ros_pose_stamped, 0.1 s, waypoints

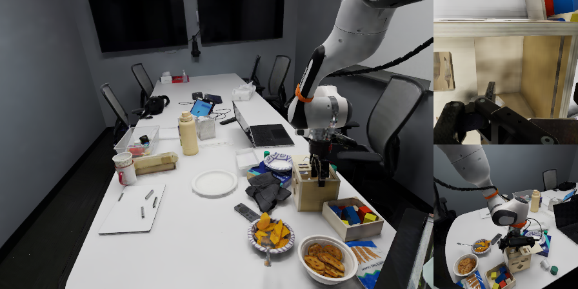R 399 -220 118, -11 16 -98, -61 77 19, 88. Camera 110 551 656, 66 -62 -43, -71 -70 -8
pose: {position: {x: 0.3989, y: -0.2202, z: 0.1185}, orientation: {x: 0.327, y: -0.940, z: -0.092, w: 0.026}}
gripper: {position: 0.0879}

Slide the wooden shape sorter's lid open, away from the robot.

pose: {position: {x: 0.4007, y: -0.2252, z: 0.1505}, orientation: {x: 0.324, y: -0.940, z: -0.100, w: 0.037}}
